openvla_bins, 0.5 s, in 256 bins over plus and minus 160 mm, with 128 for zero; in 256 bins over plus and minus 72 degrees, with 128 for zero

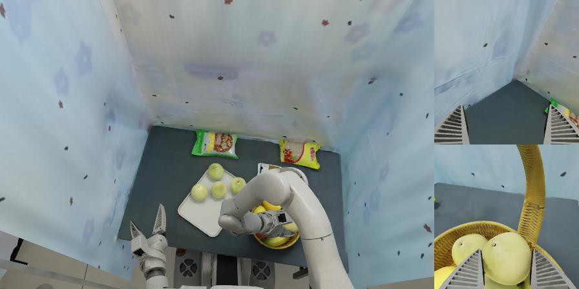R 307 332 1271, 66 19 72, 17 90 -40, 73. L -264 269 1148, -27 -60 75, 86 -51 -9, 119. Camera 1374, 1 -48 -87

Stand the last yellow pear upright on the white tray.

51 109 104 122 105 105 131 128 128 128 128 128 128 253
